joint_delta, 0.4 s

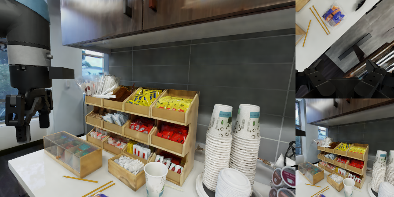R joints -203 -115 116 -89 -90 17, 334 3 301, -2 0 -100, -64 -76 1, 85. Camera 232 -410 442, 79 60 -15, 61 -79 4

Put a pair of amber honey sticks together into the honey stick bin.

R563608582263500414478
